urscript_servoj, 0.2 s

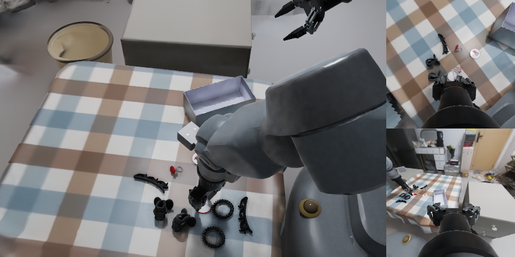R joints -114 61 47 114 25 -7 -15, 297 -331 205, 79 19 -58, 24 -97 0, 101. L joints -12 -68 102 -71 -110 26 -17, 444 127 14, 11 -8 -99, -58 -81 0, 43. Camera 404 569 851, 9 -62 -78, -99 -14 0
servoj([-1.9903, 1.0588, 0.8274, 1.9933, 0.4421, -0.1262, -0.2694]) # right
rq_move(0) # right
servoj([-0.2047, -1.1829, 1.7813, -1.2446, -1.9244, 0.4497, -0.2981]) # left
rq_move(148) # left

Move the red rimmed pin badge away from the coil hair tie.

servoj([-0.2097, -1.1871, 1.7960, -1.2443, -1.9223, 0.4429, -0.2880]) # left
rq_move(255) # left
